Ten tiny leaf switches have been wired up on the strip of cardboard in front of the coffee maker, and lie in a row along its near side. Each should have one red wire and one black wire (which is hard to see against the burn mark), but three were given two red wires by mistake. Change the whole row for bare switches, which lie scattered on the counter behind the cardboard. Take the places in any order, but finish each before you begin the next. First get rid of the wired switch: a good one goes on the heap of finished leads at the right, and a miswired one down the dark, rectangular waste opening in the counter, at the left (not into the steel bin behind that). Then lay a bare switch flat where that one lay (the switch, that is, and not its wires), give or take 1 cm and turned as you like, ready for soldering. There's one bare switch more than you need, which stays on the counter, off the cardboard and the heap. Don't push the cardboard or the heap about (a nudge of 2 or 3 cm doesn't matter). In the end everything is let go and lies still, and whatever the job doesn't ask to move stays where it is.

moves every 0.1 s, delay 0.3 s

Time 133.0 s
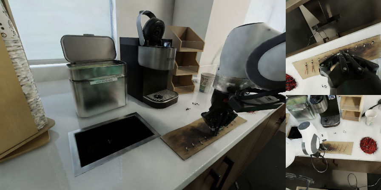C525 R567579343501600497402501479004e625434282

R502502498
hold
R502499501
R501498501
R500498501
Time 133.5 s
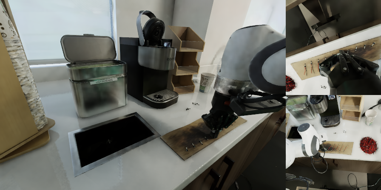C525 R567581342500600499402500478004e625434282

R500498500
R499498500
R499498500
R499498500501501500518
R499497500501501500518
R499493500500501500517
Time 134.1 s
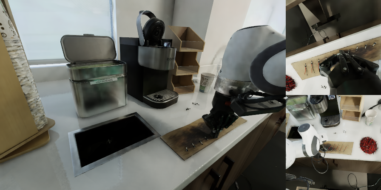C525 R567581342500600499402500478004e625434282

R500489499500501500508
R502486500
R505484501
R515488508
R524492516
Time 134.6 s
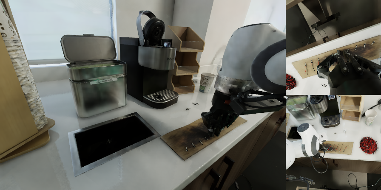C525 R566579343499600501402500479022e626434281

R526499518
R525504516
R517509509498498499500
R511512504498497499500
R506514501498497499500
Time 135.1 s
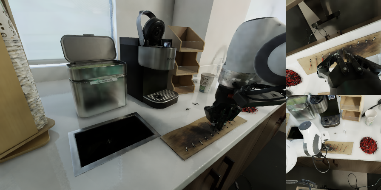C525 R571576348499600502402499481022e629434280

R504514501498498499500
R502513502
R502512503
R501510503
R501508503
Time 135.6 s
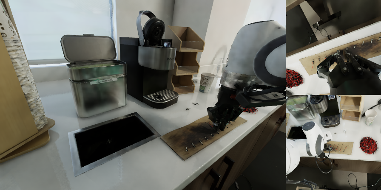C525 R574578348500600501402500480022e629434281

R500507503
R500507503
R501506503
R500504503
R499502503
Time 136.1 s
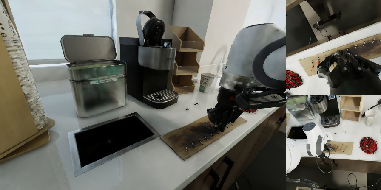C525 R574579348500600500402500480022e628434282

R498500502
R497499501
R498499499
hold
hold
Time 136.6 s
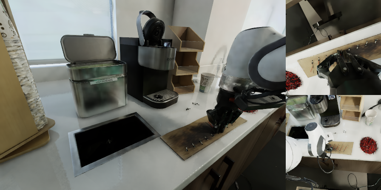C525 R574581349500600500402500479022e626435283

hold
hold
R501500499500500500477
R501500499500500500477
R501500499500500500481
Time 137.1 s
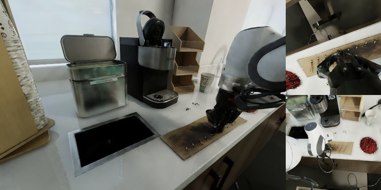C525 R574581349500600500402500479022e626435283

R501499499500500500490
R501495499500500500495
R501490499500500500495
R502477500500500500495
R503464501
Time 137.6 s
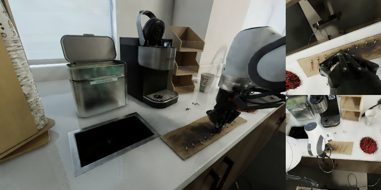C525 R574581349500600500402500479004e627434283

R512457507
R521455514
R538465526
R550476536
R563486546
R570493553
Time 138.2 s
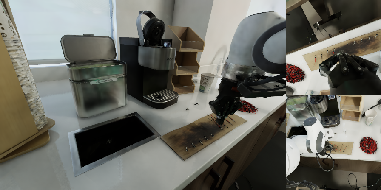C525 R577570353499600500402499480004e633433279

R573496557
R573499559499498497495
R572501560499498497495
R571503561498498497495
R567503560498498497495
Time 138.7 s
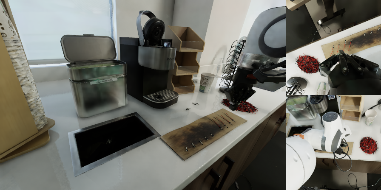C525 R601566372498600501402498480004e637434281

R564504559497499497495
R554508552497499498495
R545511544497498498495
R531515532498498498495
R520516521498498498495
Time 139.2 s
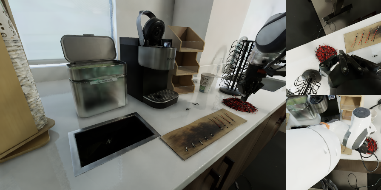C525 R626566392498600502402499481004e633436291

R510513513498499498495
R505508508
R503503506
R502500505
R502498504
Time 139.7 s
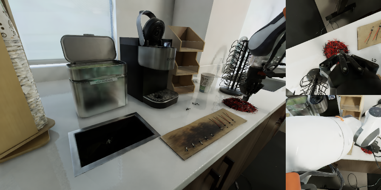C525 R634571399500600500402500480004e629440300

R501498504
R502499503
R502500502
hold
hold
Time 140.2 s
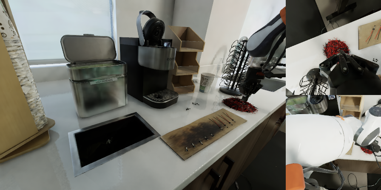C525 R634571401500600500402500479004e628440302

hold
R498499499
R498499499
hold
hold
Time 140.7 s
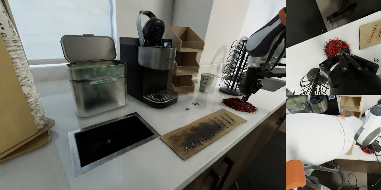C525 R635571401500600500402500479004e628441302

hold
hold
R500499499500500500518
R500499499500500500518
R500496499500500500517
R500492499500500500509
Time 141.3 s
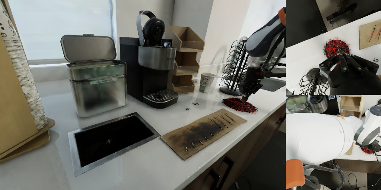C525 R635571401500600499402500479005e627441302

R493492500500498500500
R486492500500496500500
R469494500500490500507
R455495501500485500507
R436496502501479500505
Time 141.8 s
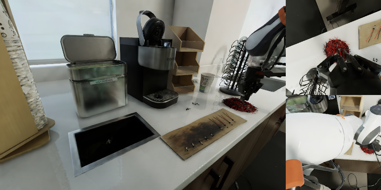C525 R633570401500600499402500478023e627441302

R424497503501475500500
R417500504500472499500
R415504506500471498500
R423512508500472498500
R431519510500474498500
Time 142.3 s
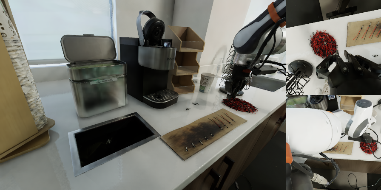C525 R609568401498600500410498456030e622441302

R448526510500479498500
R461529510500484498500
R477526509500490499500
R488522509501494500500
R494515509502497500500
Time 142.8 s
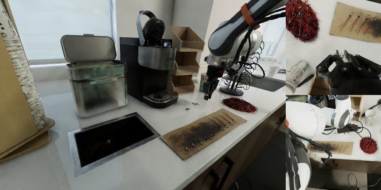C525 R583573402500600499427499431030e614445305

R497509508502498501500
R497505507502499501500
R497503507503499501500
R497502506503499501500
R497503506
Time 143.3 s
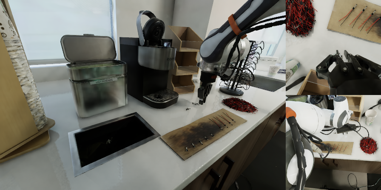C525 R581578403502600497430499428030e610449309

R498503504
R499503502
R501502501
hold
hold
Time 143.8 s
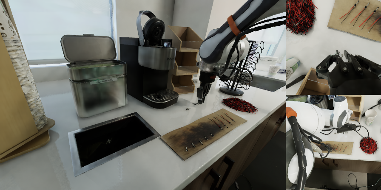C525 R580579404501600500431500428030e610449309

hold
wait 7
R501501499500503500491
R501502500500505500491
R501505500500505500493
R501507500500505500500
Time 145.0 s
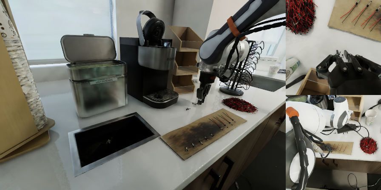C525 R580579404501600500431500428027e610449310

R500508501500504500500
R500508501500504500500
R499508502500504500500
R498507502500504501500
R498506502500504501500
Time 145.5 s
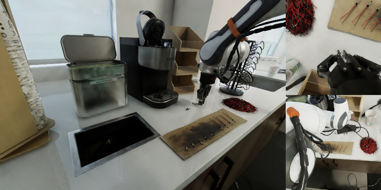C525 R581581404501600500430501429020e610449310

R498505502499503501500
R497504502499503501500
R497504502499503501500
R496503502499503501500
R497503502
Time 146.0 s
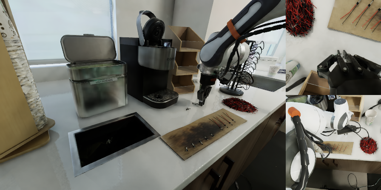C525 R581581404501600500429501429020e609449310

R497502503
R498501504
R499500503
R499499502
hold
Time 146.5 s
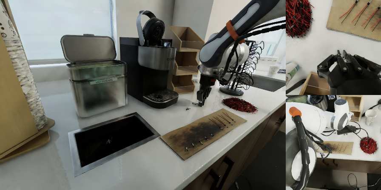C525 R581582404500600500428500431020e609450311

hold
hold
hold
hold
hold
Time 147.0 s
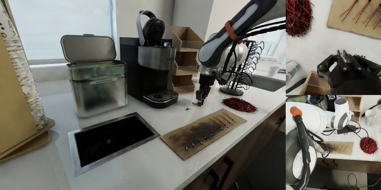C525 R580582405500600500427500431020e609450311

hold
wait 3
R501500500500500500479
R501500500500500500479
R501500500500500500482
R501500500500500500492
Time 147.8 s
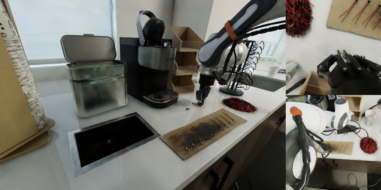C525 R580582404500600499427500431017e609450311

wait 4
R500495500
R500491500
R500481497
R500472494501501500497
R499471481501506499497
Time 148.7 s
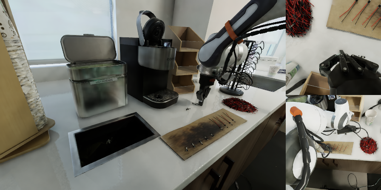C525 R580582404500600499427499431003e609450311

R499474468501509499497
R498483445500515499497
R498491426500520499497
R498494411501524499497
R498495404502526500497
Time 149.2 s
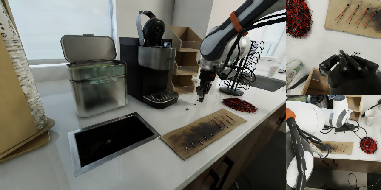C525 R578575400500600499422499438003e612446305

R497495400503528500497
R498494399504528501497
R498496409504526502497
R497498418504523503497
R498504437504517503497
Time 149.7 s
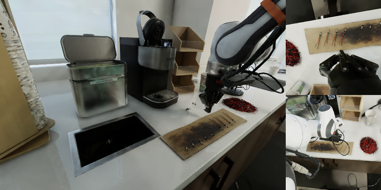C525 R575575369503600496406502467003e620438292

R500509453503513503497
R501511471503508503497
R501512484503504502497
R500509492503502502497
R499507496503500502497
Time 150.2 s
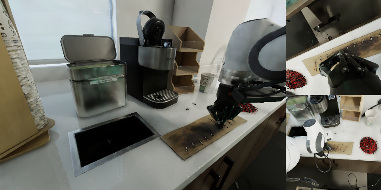C525 R574577347502600497401502489003e629434281

R498506497
R498505497
R498505497
R498505498
R498504498
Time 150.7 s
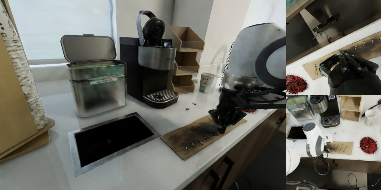C525 R575579346501600498400501490003e629434281

R498504498
R498504497
R499503498
hold
hold
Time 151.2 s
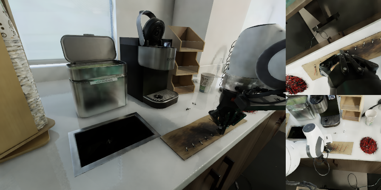C525 R574580345500600499401500490003e629434281

hold
hold
hold
hold
hold
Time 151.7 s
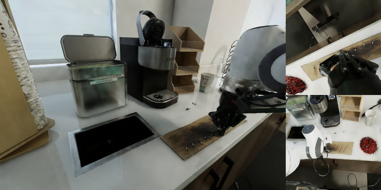C525 R574580345500600500401500490003e629434281

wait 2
R499499500500500500520
R499499500500500500520
R500494500500500500518
R500490501500500500509
R501486503
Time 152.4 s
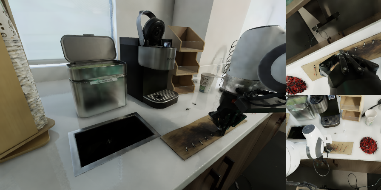C525 R574580345500600500401500490013e629434281

R503482504
R511484512
R519487520
R522492523
R523497524
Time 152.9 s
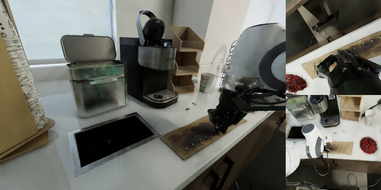C525 R574578347499600501401499490023e630434281

R517503516497498499500
R511509509497498498500
R505511503497498498500
R502510501497498499500
R500508502
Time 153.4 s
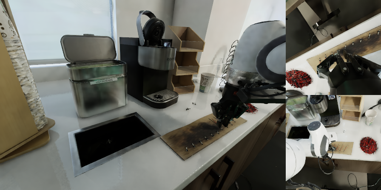C525 R580577354499600502400499491023e631434282

R499506502
R498504503
R498503503
R497502502
R497501502
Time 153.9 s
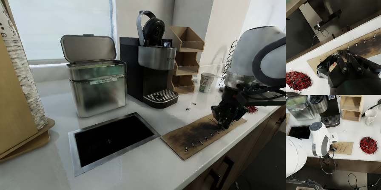C525 R581580354501600500400501491023e629434284

R497501502
R497501502
R498501502
R499501501
hold
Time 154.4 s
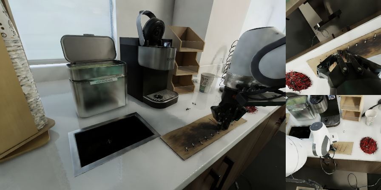C525 R581580354501600500400500490023e628434284

hold
hold
hold
hold
R500500500500501500477
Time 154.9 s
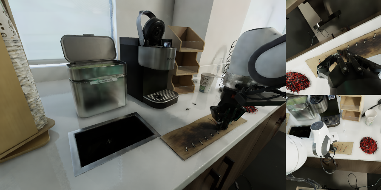C525 R581581354500600499401500490023e627435285

R500500500500501500477
R500500500500500500481
R500499500501500500489
R500495500501500500495
R500490500500500500495
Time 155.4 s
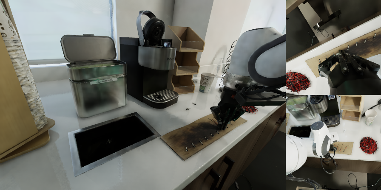C525 R581581354500600499401500490004e627435285

R502478500500500500495
R503465500
R513458505
R523454511
R539464522
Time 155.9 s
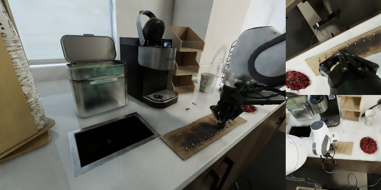C525 R580578356499600500401499490004e629434283

R552474531
R565485541
R573492548
R575496552498499497495
R575499555498499497495
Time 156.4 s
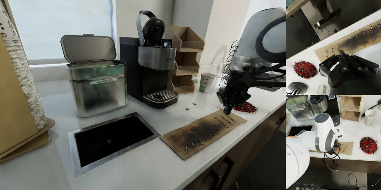C525 R591567366498600501400498491004e636433280

R572502556497499497495
R570503557497499498495
R563505553497499498495
R558506549497499497495
R544511538496499497495
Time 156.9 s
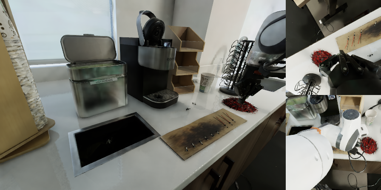C525 R619565386498600503400498491004e635435287

R533515529496499498495
R519515517496498498495
R510513509497499499495
R504507503497499499495
R502502501
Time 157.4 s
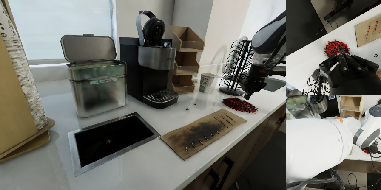C525 R636569400499600502400500491004e630439298

R501498500
R501497500
R501497499
R501497499
R501498498
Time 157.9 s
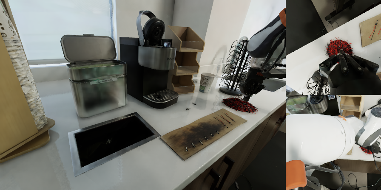C525 R637571401500600501400501490004e628441302

R501498499
R501499499
hold
hold
hold
hold
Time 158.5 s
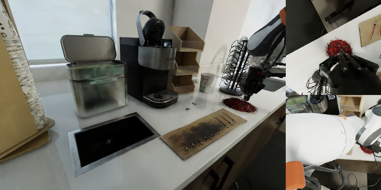C525 R637571401500600499400500490004e628441302

hold
R499500500500500500518
R500500500500500500518
R500496500500500500518
R500493500500500500509
R493493500500498500500
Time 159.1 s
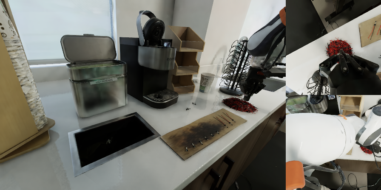C525 R637571401500600499400500490014e627441302

R486493500500496500500
R469495500500492500516
R455495501500488500516
R436496502500483500513
R423497503501479500500
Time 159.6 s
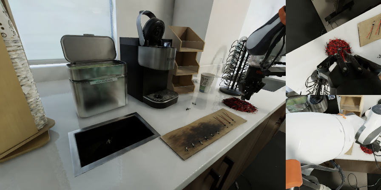C525 R634570402500600499401500487026e626441302

R416499504501476499500
R414501505500475499500
R417507506500476498500
R421511508500476498500
R434519509500480498500
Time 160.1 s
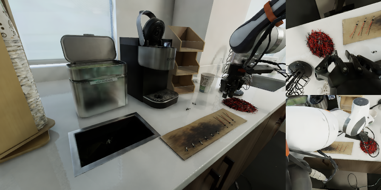C525 R605568402498600500407498463039e620442302

R445524509500483498500
R464526508500488499500
R477524508500492499500
R489517508501496500500
R494511507
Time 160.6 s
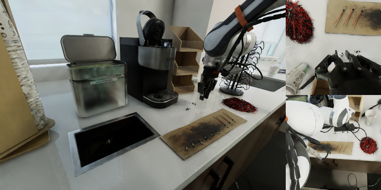C525 R579574403500600499419500441039e611447306

R496505507
R496501506
R496500506502500502500
R497500505502500502500
R497500505
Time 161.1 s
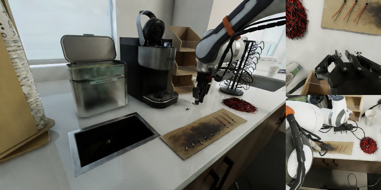C525 R577579403502600498421500438039e607450310

R498500504
R498501504
R499501503
hold
hold
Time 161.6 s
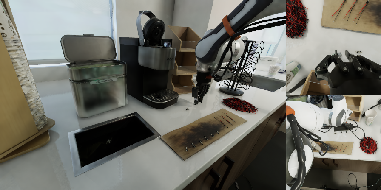C525 R576579404501600499421500438039e607450310

hold
hold
hold
R500501499500500500492
R500503498500500500492
